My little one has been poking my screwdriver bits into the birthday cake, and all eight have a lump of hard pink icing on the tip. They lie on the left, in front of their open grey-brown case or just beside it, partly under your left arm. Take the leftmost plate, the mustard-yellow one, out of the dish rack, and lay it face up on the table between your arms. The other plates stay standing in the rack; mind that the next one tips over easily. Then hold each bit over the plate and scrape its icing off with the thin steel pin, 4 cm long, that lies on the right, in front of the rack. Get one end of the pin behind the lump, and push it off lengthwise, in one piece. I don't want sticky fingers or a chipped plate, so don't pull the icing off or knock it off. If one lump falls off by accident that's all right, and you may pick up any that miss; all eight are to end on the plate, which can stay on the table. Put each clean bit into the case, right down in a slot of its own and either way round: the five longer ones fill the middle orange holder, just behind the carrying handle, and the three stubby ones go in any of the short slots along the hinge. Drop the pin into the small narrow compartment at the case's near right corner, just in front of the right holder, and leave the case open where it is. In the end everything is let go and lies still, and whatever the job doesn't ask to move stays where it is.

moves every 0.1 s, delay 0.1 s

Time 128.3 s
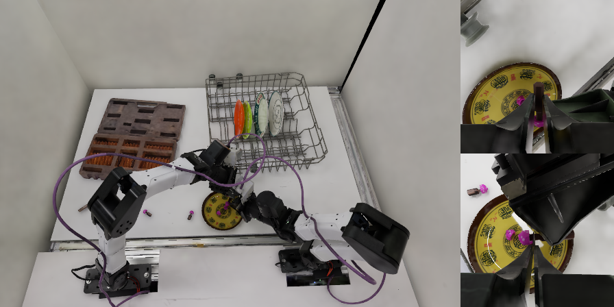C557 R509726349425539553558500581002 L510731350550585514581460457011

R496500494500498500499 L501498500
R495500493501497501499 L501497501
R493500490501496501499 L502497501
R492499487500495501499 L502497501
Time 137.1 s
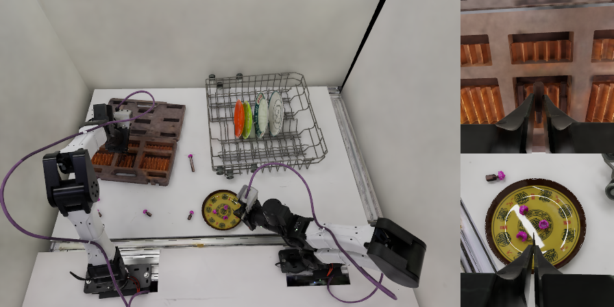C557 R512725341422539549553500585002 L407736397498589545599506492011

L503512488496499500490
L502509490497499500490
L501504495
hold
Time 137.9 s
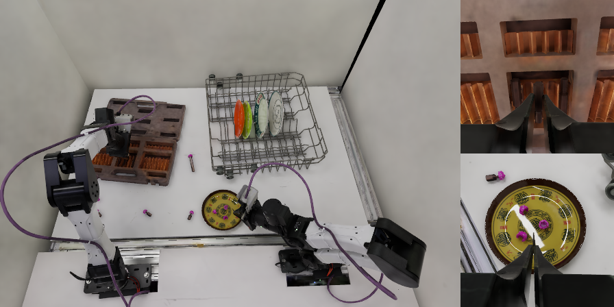C557 R512725341422539549553500585002 L407739394498591542600506493011

hold
hold
L500499500500500500514
hold
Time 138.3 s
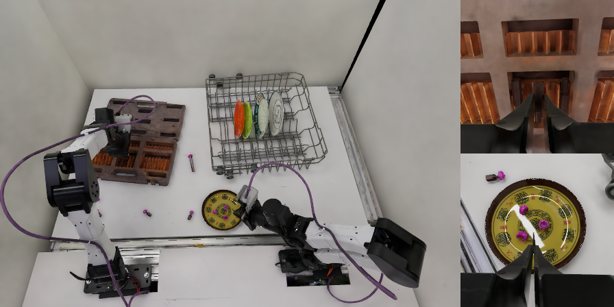C557 R512725341422539549553500585002 L407739394497591542600506493011

hold
L500499500500501500492
L500499500500501500491
L500499500500501500493
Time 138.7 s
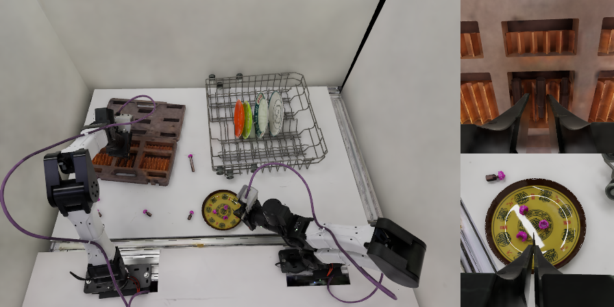C557 R512725341422539549553500585002 L407739394497591542600506493016

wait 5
L501491497498499500500
L502483494496498500500
L507468497496495500500
L511453503498491500500
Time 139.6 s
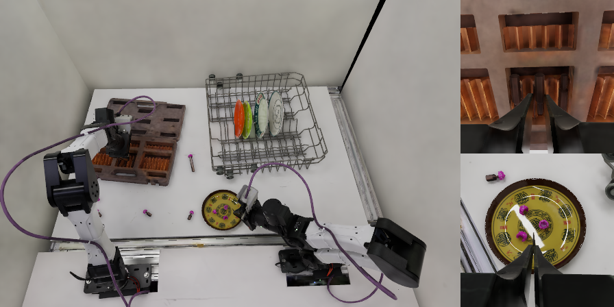C557 R512725341422539549553500585002 L407737392498592538600505493015

L534457505499485501500
L555469501498480501500
L575482494496477501500
L583489492495475501500
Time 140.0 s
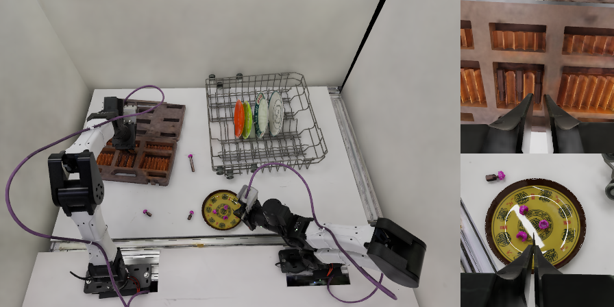C557 R512725341422539549553500585002 L419729395493592537600506502015

L581490494496474501500
L577494497496473501500
L569508502497476501505
L564519504498480500505
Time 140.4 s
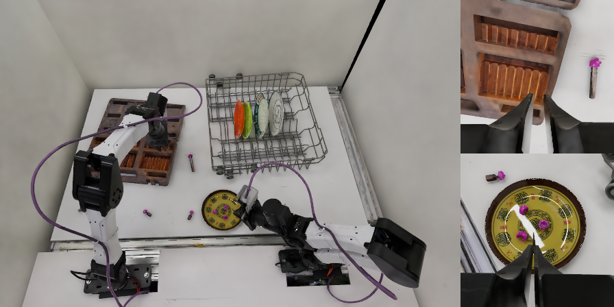C557 R512725341422539549553500585002 L450724394489593535598505517016

L547531502499486501513
L533537500499490502509
L520534501499493502512
L514532503500494502506
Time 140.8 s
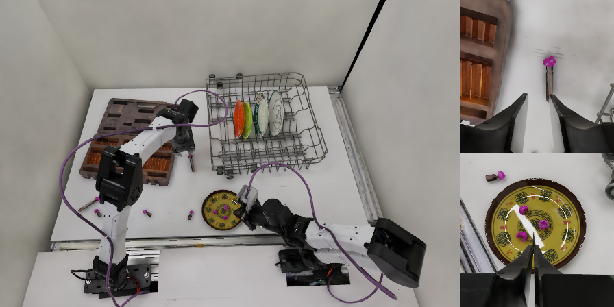C557 R512725341422539549553500585002 L468731393487594531597505524029

L507524502500496502506
L503517501500497502500
L500511500500498503500
L499510499499498503500
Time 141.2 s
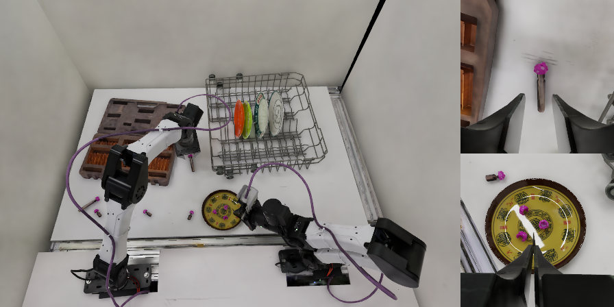C557 R512725341422539549553500585002 L471736394487594531596505526035

L498511498499498503500
L498511499499498503500
L498510499499498503500
L498510499499498503500
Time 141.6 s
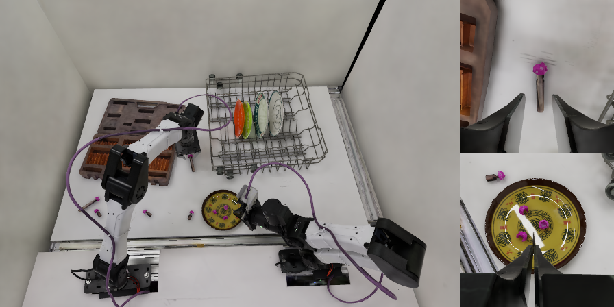C557 R512725341422539549553500585002 L471737393486594531596506527035

L498507499
L499502500
hold
hold
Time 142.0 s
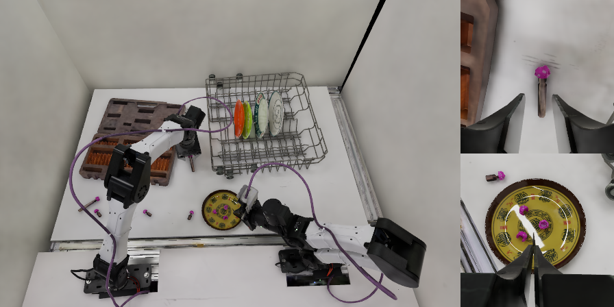C557 R512725341422539549553500585002 L470739393483594530596508528035

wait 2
L504504498500502499500
L508508497501503499500
L510511496501504499500
L509508496501504499500
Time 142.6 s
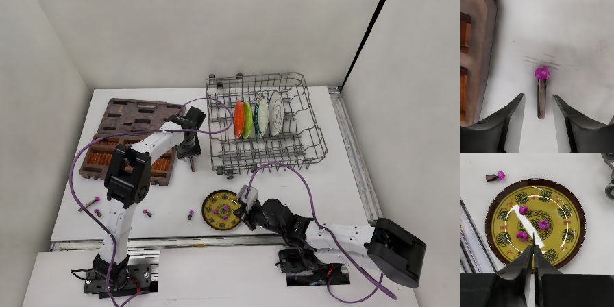C557 R512725341422539549553500585002 L471741392483594530596508527035

L506506500501503499500
L501505502
L498507502500500499500
L498509500
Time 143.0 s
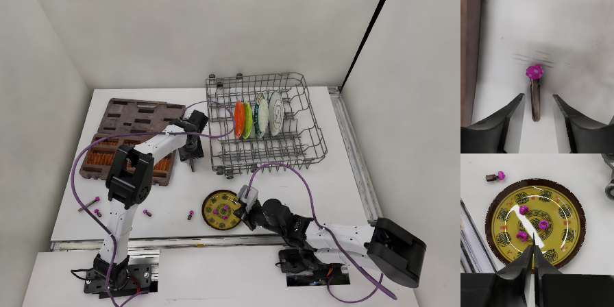C557 R512725341422539549553500585002 L473742392484594531596507526035

L498509499
L499509499
L499508499
L499507499
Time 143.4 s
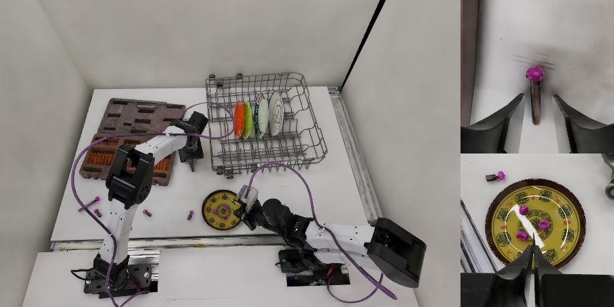C557 R512725341422539549553500585002 L473744392484594531596507526035

L498505498
L498504498
L498504499
L498504498
L498504499
L499504498
L500504498
L500504498
L500504498
L499501497498501500465
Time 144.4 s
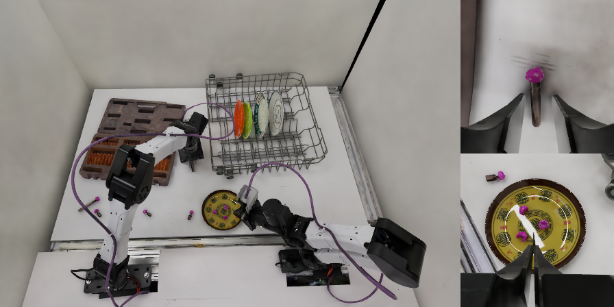C557 R512725341422539549553500585002 L473744392484594531596507526035

L499498497498501500465
L499499497498501500478
L499500497498501500490
L498490493496502501490
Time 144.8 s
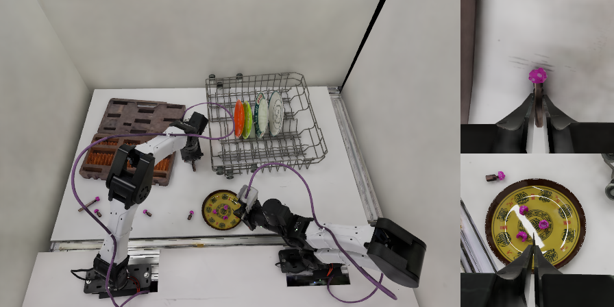C557 R512725341422539549553500585002 L473744392485594532596507526011

L497481488494503501490
L501462486494505499490
L505443486496507497490
L520433482502515489490
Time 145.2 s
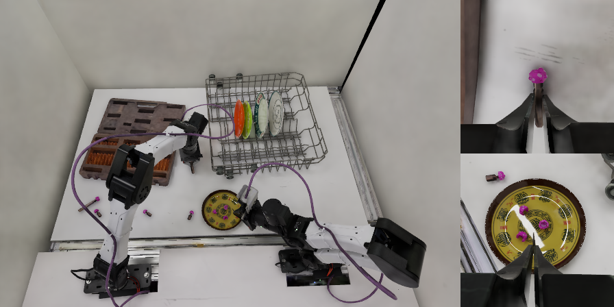C557 R512725341422539549553500585002 L472743389483595527596510525011

L532428475507522481490
L541436451507530474490
L548450432506537471490
R496498499 L550465421503540470490
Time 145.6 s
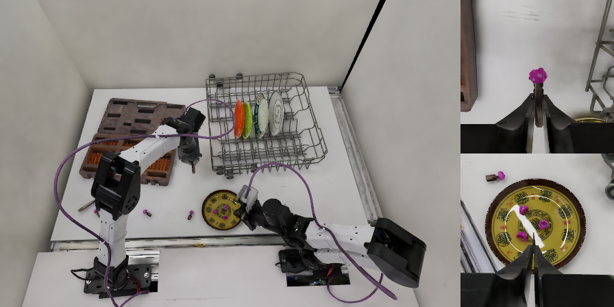C557 R512725341422539549553500585002 L476728379500595530600497509011

R493496498501499502499 L550472419503541469490
R488495495501497502499 L549475425503539470490
R484495491501494502499 L546476428504536471490
R481496488501493502499 L542484441505526476490
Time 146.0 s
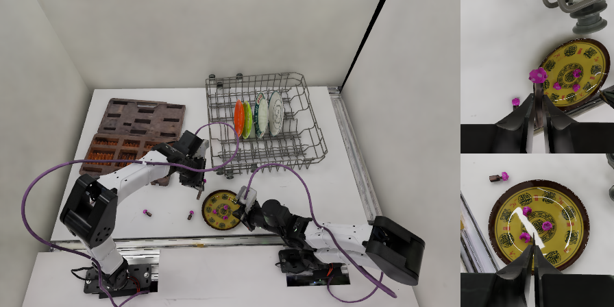C557 R511725340421538547551500586002 L485725352531593521594474476011

R479495487501492502499 L537493450505518480490
R478493487501492503499 L529504464504510486490
R477491488501492504499 L524509474503504490490
R480489497502496504499 L520508482502501492490
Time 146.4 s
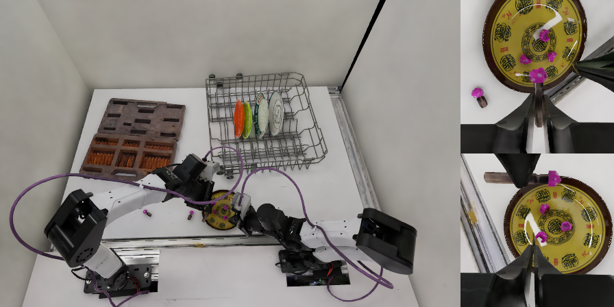C557 R507728335418541540544500590002 L491729334545588515584464460011

R483488505502499504499 L518505486502501493490
R487489509501501504499 L514499492502501494490
R489490509501502503499 L511494496502502495490
R492493507 L509491500502501495490
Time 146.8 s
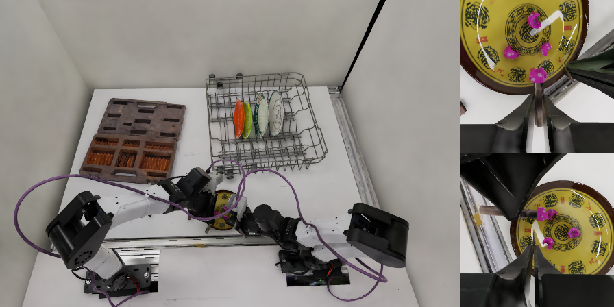C557 R505728335417540539542500591002 L493734328546588513583462459011

R493494505500501501499 L508491501502501495490
R494494504 L507491501502501496490
R494493504 L507491501502501496490
R494493504 L507490501502501496490
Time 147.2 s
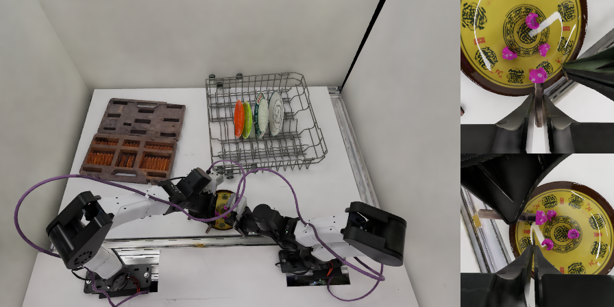C557 R504728335417540539542500591002 L493734328547587513583462459011

R494493504 L507490501502501496490
R494494504 L506490501501501496490
R496495503 L505491501501501497490
L504493501501501497490
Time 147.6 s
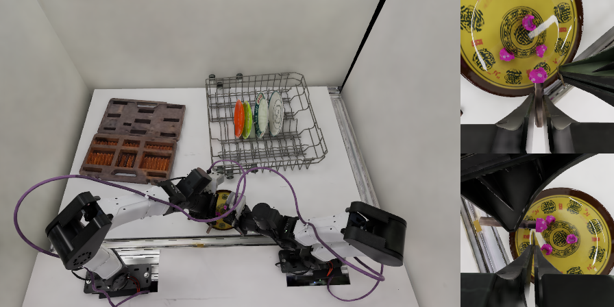C557 R503726336416538539543500590002 L494733328548587514582461458011

R501503500 L504495500
R501503499 L503496500
L502498499
L502498499
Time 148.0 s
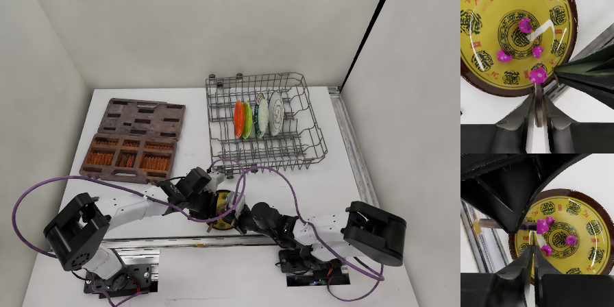C557 R503727336417539539543500590002 L495732328549586515581460457011

hold
hold
hold
hold
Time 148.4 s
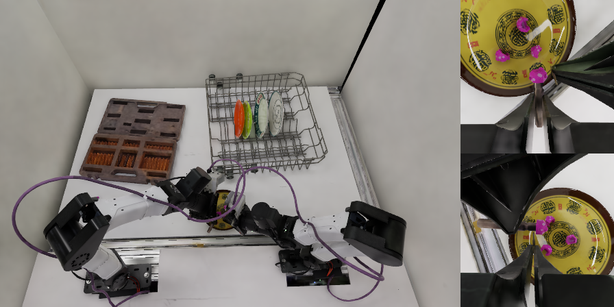C557 R503727336417540539543500590002 L495732328550586514581460457011

R496498497501498501499
R492496495501497502499
R490497498501498502499
R488495501502498503499
R488495503502499504499
R488495503502499504499
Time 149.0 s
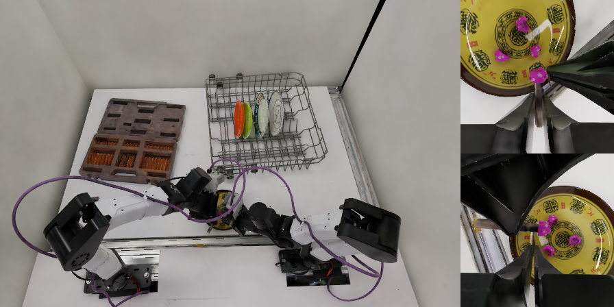C557 R502729336418542538542500591002 L495732328550586514581460457011

R491494502502499503499
R494493501502499503499
R495493501502499503499 L502499501
R495493501502499503499 L502499501
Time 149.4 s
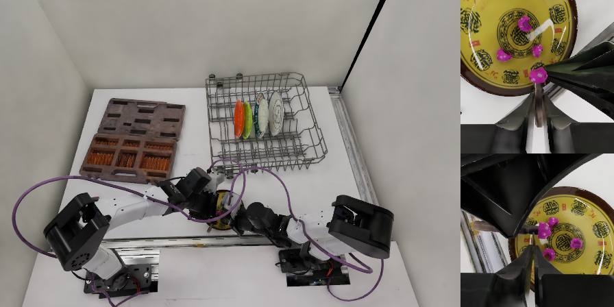C557 R501730336418542538542500591002 L495732328549586514581460457011

R496492502502500503499 L502499501
R497492504502501503499 L502498500
R498493507502502503499 L502499501
R499492509502503503499 L502499501
R501493512502504503499 L502499501
R503493516502505503499 L501499500
R505493520502507503499
R507494522502508502499 L501500497
R508495522502508502499 L500501495
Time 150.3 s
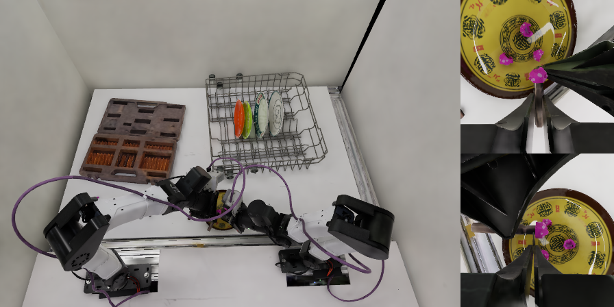C557 R502729338418541540544501590002 L495732330550585517582461458011

R510496524502510501499 L500501493497501500490
R512496527503511501499 L499502492497502501490
R514497528503513500499 L498503489496502501490
R513498526503512499499 L498504487495503501490
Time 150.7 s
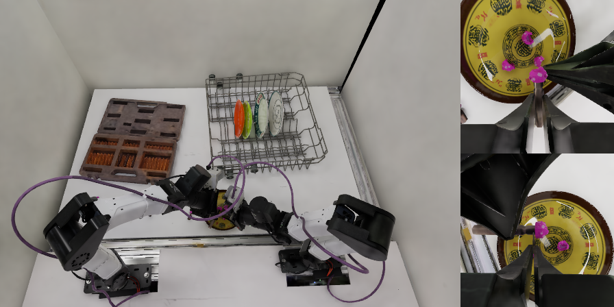C557 R502728341417539540545503589002 L496731332550584520582461458011

R515499526503513498499 L497505484494503501490
R515499526504513498499 L497505483493503502490
R514499525504512498499 L497505485494503502490
R508499514503507499499 L493506495497499503490
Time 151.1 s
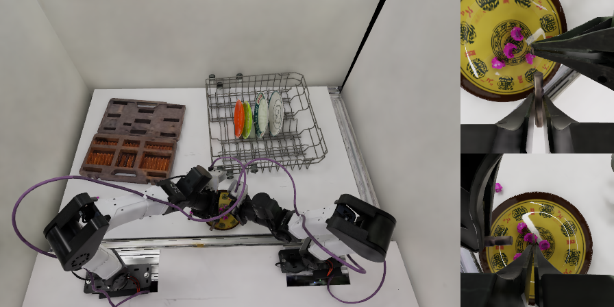C557 R505728347422539548553502584002 L497730328553584514579458456011

R507499510502505499499 L491506504500497504490
R507499510501504500499 L492506506501497504490
R508499511501505500499 L493506505502497503490
R506499509501504500499 L494505506502497503490
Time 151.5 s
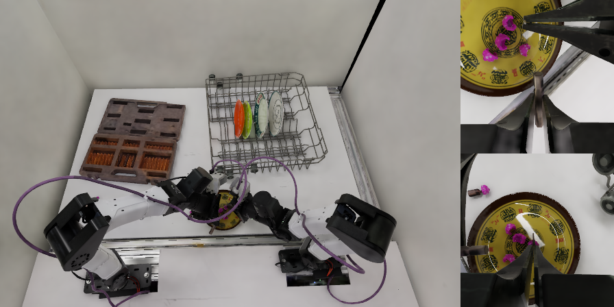C557 R507728350425539553558501581002 L497731326552585511579457456011

R503499504 L495504506502497502490
R502499502 L496504505502498502490
R502499503 L497503502
R502499502 L498503500
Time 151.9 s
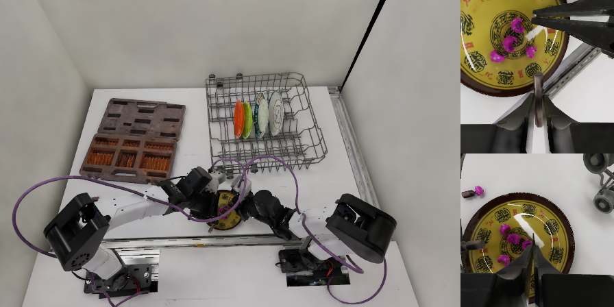C557 R508728351425539554559501581002 L496731328551585514580459457011

R502499502 L499502499
R502499502 L499502499
R501499502
hold
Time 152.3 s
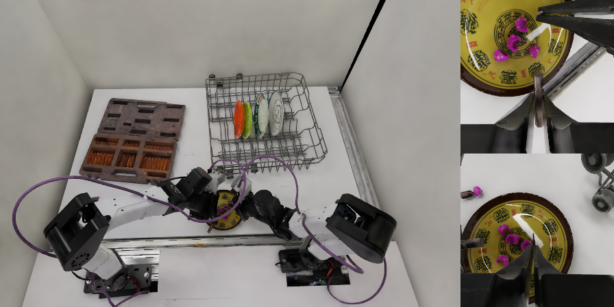C557 R508728351426539555560501580002 L495732328549586514581460457011

hold
L502499500
L502499500
hold
hold
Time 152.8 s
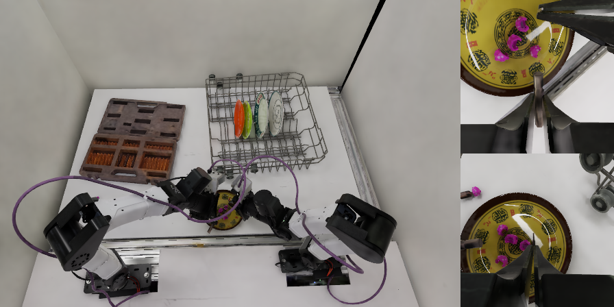C557 R508728351426539555560501580002 L495732328550586514581460457011

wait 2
R502502495500498499499 L492495498500499503490
R505505490499497497499 L483491497500498506490
R508505483498496496499 L471478498501497509490
R512508477497495495499 L461467500503496511490
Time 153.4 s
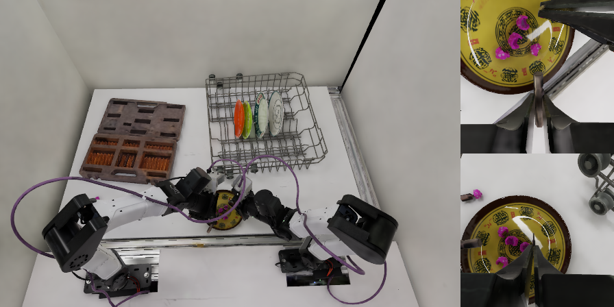C557 R508726351426537555560500580002 L494731327549586515582461458011

R515512472496494494499 L449468516506496511490
R517516470495494493499 L442471531508496511490
R516518473495495492499 L432485545508495513490
R514517476496495493499 L427496551507495515490
